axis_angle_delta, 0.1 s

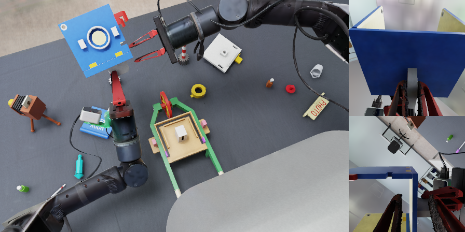R 539 10 324, 11 96 -27, -77 -9 -63, 25. L 498 77 319, 75 -19 64, -65 2 76, 10. Camera 169 79 783, 37 -16 -91, -40 -92 0

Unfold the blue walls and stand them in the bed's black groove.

right position: 0.2 2.3 -0.4; rotation: 0.61 -0.77 -0.17 0.6; gripper: 2.6
left rotation: -0.12 0.98 0.16 0.1; gripper: 0.0
